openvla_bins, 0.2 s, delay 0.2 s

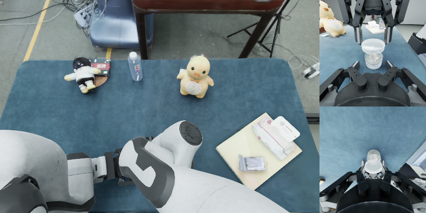R -59 207 738, -42 44 80, 20 90 -39, 56. L -85 240 803, 86 2 51, 21 90 -39, 85. Camera 851, 0 -39 -92

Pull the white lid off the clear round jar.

112 129 129 128 128 128 47 109 127 118 128 128 128 255
